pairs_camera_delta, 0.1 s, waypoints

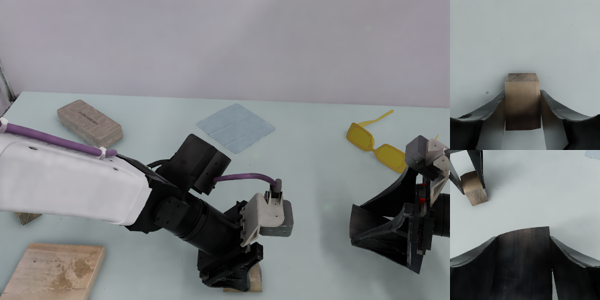R 209 109 583, -89 -6 45, 39 -61 69, 61. L 32 185 594, 72 53 44, -2 66 -75, 38. Camera 565, 1 -75 -67

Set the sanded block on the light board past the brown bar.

R: position x=-1 y=+1 z=+0 rotation rx=-0.3 ry=-0.3 rz=-0.5 grip=-18 | L: position x=-4 y=-18 z=-10 rotation rx=-0.1 ry=-3.2 rz=-3.0 grip=-38
